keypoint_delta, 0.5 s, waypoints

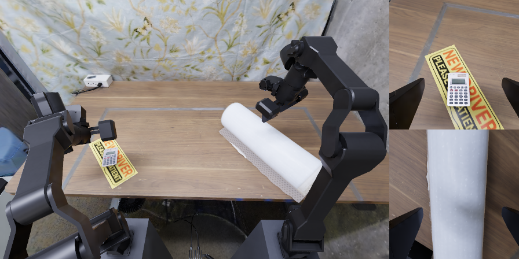R 266 429 469, -9 99 13, 82 0 58, 86. L -349 453 404, -16 73 66, 97 0 23, 86. Camera 623, -1 73 68, 100 1 0

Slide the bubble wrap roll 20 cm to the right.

R500498500501500499501500499 L500501499501499501501499501
